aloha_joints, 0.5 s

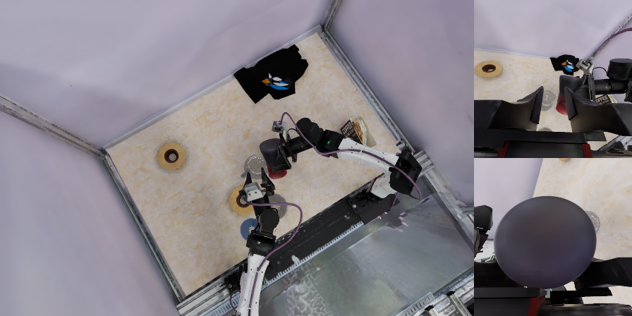R joints 29 93 67 -11 -40 29, 309 1 191, 22 86 -46, 44 -51 -74, 73. L joints -45 58 45 8 -28 -23, 304 97 297, 95 -29 -8, -25 -91 35, 46. Camera 188 241 1441, 17 -10 -98, -52 -85 0
[-0.786, 1.011, 0.786, 0.142, -0.494, -0.395, 0.50, 0.498, 1.626, 1.176, -0.197, -0.703, 0.502, 0.80]

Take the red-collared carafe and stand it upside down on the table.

[-0.748, 1.199, 0.967, -0.175, -0.302, -0.199, 0.50, 0.483, 1.352, 0.717, 0.157, -0.794, 0.064, 0.35]
